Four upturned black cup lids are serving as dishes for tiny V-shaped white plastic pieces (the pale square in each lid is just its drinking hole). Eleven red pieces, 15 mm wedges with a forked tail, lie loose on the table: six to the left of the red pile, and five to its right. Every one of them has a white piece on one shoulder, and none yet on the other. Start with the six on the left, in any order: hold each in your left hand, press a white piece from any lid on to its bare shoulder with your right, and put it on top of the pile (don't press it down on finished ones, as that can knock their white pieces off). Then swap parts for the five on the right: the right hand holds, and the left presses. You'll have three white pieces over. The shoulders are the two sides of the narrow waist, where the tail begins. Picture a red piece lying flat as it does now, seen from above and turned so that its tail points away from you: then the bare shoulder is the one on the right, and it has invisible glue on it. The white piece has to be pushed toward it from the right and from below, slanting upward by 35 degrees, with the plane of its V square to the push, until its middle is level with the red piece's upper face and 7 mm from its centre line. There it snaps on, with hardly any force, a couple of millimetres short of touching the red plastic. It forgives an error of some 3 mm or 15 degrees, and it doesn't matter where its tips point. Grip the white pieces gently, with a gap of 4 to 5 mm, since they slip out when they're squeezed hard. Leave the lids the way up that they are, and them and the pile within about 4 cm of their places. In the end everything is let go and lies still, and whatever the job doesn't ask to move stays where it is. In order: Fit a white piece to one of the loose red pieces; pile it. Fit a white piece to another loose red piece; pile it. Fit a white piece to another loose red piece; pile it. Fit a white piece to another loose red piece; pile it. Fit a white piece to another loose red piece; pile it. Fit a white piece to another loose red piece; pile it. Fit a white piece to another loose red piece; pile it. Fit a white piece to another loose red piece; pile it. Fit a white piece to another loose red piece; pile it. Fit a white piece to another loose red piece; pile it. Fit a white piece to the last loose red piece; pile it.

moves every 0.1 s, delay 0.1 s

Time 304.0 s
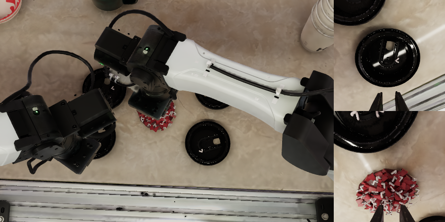C576 R500707307498600499547502589022 L464704282507600506582498443018

R500496500
R500493500
R500485499
R499477500
R506477500500499500500 L501501501
R513482500500497499500 L502501501
R528490500500493499511 L506501504500500499500
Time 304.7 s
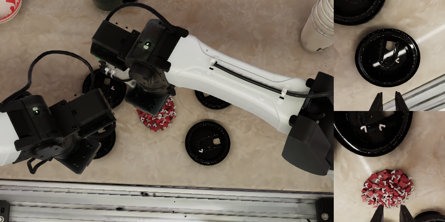C576 R499703308496600500546502589022 L464704282507600506582498443018

R538490502501488501511 L509500507
R545486508503484504507 L514498510501500497500
R541482515506482508500 L518497513502500496500
R526484515506485509500 L515497512502500496500
R526489513506483508500 L516498512502500495500
